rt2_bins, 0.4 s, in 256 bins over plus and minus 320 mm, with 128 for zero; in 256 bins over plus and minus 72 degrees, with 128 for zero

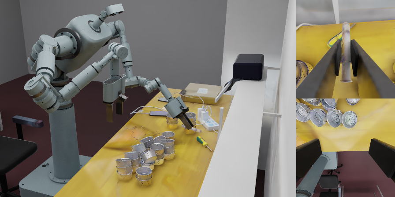R 383 -418 297, -3 0 -100, -1 -100 0, 88. L 640 -1 101, 66 -13 -74, -14 -99 5, 16. Camera 1002 -1675 887, -32 88 -34, 94 34 0

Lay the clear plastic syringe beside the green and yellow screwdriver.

0 128 128 128 128 128 128 1 133 114 109 132 128 110 253
